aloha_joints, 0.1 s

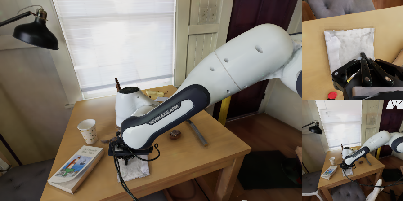R joints 10 60 -3 -70 9 138 59, 780 123 19, 14 9 -99, 81 56 16, 0. Camera 469 435 536, 42 -78 -47, -89 -45 -6
[0.180, 1.041, -0.058, -1.221, 0.154, 2.410, 1.031, 0.00]

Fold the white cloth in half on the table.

[0.167, 0.957, -0.056, -1.374, 0.151, 2.453, 0.983, 0.00]
